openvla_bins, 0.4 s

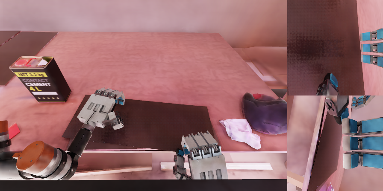R 147 196 536, -11 -10 99, -39 92 5, 0, tips -99 -76 127, -75 -73 99, -52 -91 97, -28 -107 93. L -121 97 640, 7 54 84, -27 -80 54, 89, tips -102 51 143, -125 156 144, -97 173 142, -66 184 139. Base. Head 0 47. Camera 603, 1 -68 -73

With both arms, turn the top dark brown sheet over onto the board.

128 128 128 128 128 128 0 128 128 128 128 128 128 128 128 128 128 128 128 126 114 138 105 125 129 171 128 127 128 125 132 128 126 132 128 126 132 128 128 128 128 128 128
